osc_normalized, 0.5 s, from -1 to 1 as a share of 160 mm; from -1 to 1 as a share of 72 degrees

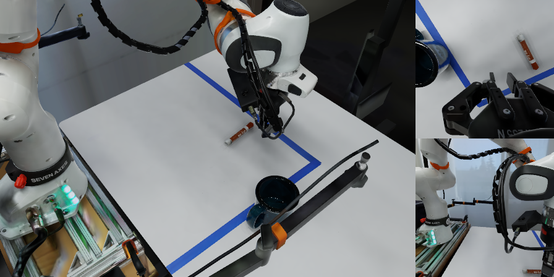R 497 -203 127, -1 4 -100, 47 88 2, 30. Camera -35 -633 804, 42 54 -73, 78 -62 0

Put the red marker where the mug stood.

[0.098, 0.262, -0.133, 0.002, 0.001, 0.174, 0.32]
